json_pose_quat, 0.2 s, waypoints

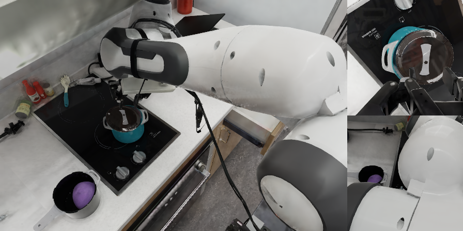R 668 -101 157, 18 24 -95, 48 82 30, 43. Camera 232 193 767, 39 -46 -80, -76 -65 0
{"arm": {"position": [0.668, -0.101, 0.157], "rotation": [0.055, 0.259, 0.954, 0.142], "gripper": 0.043}}

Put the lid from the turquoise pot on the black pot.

{"arm": {"position": [0.673, -0.097, 0.153], "rotation": [0.055, 0.264, 0.953, 0.141]}}
